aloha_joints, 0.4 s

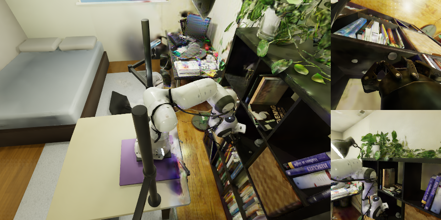R joints 15 80 -1 -92 1 200 -1, 644 170 27, 45 12 -88, -25 97 0, 54. Camera -35 -528 1156, 8 69 -72, 99 -12 0
[0.266, 1.389, -0.017, -1.600, 0.013, 3.498, -0.010, 0.62]

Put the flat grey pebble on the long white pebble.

[0.264, 1.435, -0.017, -1.529, 0.015, 3.475, -0.008, 0.61]
